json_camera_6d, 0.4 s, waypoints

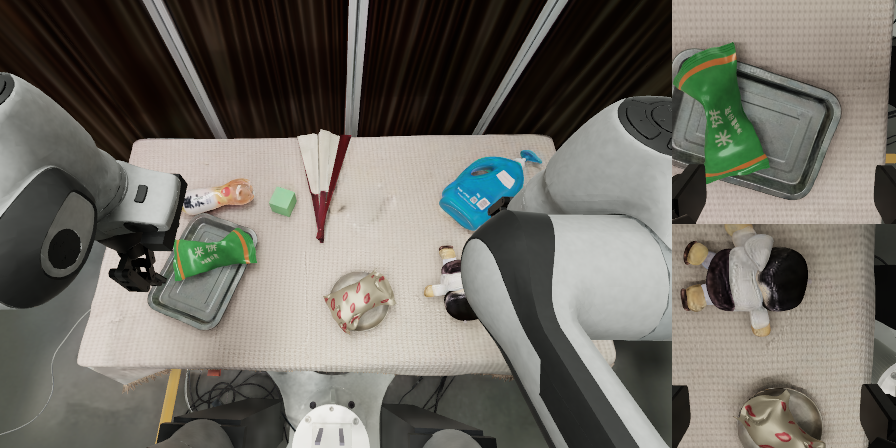R 239 63 548, 2 40 92, -3 92 -40, 85. L -264 42 554, 1 41 91, -3 91 -41, 85. Camera 842, 0 -39 -92
{"right": {"position": [0.239, 0.063, 0.548], "rotation": [0.999, 0.025, -0.030, -0.035, 0.915, -0.402], "gripper": 0.085}, "left": {"position": [-0.264, 0.042, 0.554], "rotation": [0.999, 0.024, -0.024, -0.032, 0.913, -0.407], "gripper": 0.085}}

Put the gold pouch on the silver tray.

{"right": {"position": [0.210, 0.071, 0.569], "rotation": [0.999, -0.045, 0.000, 0.041, 0.915, -0.400], "gripper": 0.085}, "left": {"position": [-0.270, 0.032, 0.584], "rotation": [1.000, -0.007, -0.007, 0.003, 0.894, -0.448], "gripper": 0.066}}
